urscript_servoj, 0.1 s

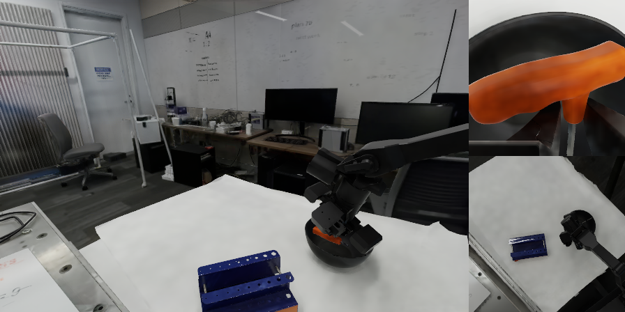R joints 6 117 90 -45 13 -74, 462 8 93, 33 -20 -92, 92 -17 36, 11. Camera 250 522 475, 71 -63 -32, -67 -74 -3
servoj([0.1046, 2.0473, 1.5740, -0.7767, 0.2281, -1.2932])
rq_move(223)

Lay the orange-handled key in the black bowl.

servoj([0.1056, 2.0538, 1.5568, -0.7522, 0.2371, -1.2954])
rq_move(255)
